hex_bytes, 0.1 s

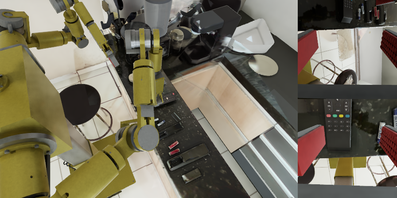R 24 705 438, 1 100 -1, 38 -1 -93, 62. L -159 629 585, 51 64 -57, 23 -74 -63, 72. Camera 811, 0 85 53, 100 0 0

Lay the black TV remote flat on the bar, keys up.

done
